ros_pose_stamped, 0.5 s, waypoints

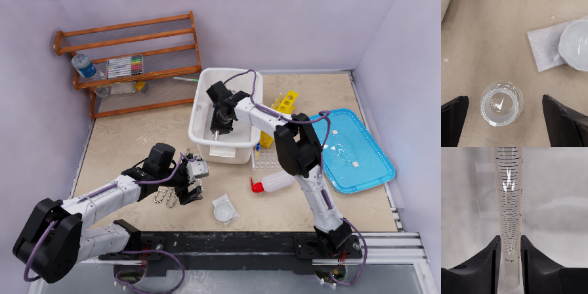R 425 37 37, 39 21 -90, -9 -96 -26, 19. L 191 100 62, 17 -75 -64, -97 -23 1, 80. Camera -143 6 898, 50 2 -87, 0 -100 -2
right_pose: {position: {x: 0.4252, y: 0.0370, z: 0.0375}, orientation: {x: -0.971, y: 0.068, z: -0.192, w: 0.122}}
right_gripper: {position: 0.0193}
left_pose: {position: {x: 0.1907, y: 0.1004, z: 0.0624}, orientation: {x: 0.710, y: -0.560, z: 0.332, w: 0.267}}
left_gripper: {position: 0.0798}

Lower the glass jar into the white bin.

right_pose: {position: {x: 0.4065, y: 0.0280, z: 0.0632}, orientation: {x: -0.973, y: 0.054, z: -0.182, w: 0.129}}
right_gripper: {position: 0.0357}
left_pose: {position: {x: 0.1930, y: 0.0974, z: 0.0490}, orientation: {x: 0.715, y: -0.556, z: 0.333, w: 0.261}}
left_gripper: {position: 0.0389}
